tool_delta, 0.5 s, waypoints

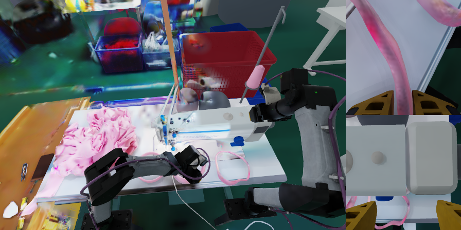R 337 507 392, -3 89 46, 100 0 8, 55. L 96 788 245, 56 83 -3, 56 -40 -72, 13. Camera 907, -2 78 62, 100 3 0

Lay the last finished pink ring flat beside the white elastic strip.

R500500500500500500501 L517506508494505502487
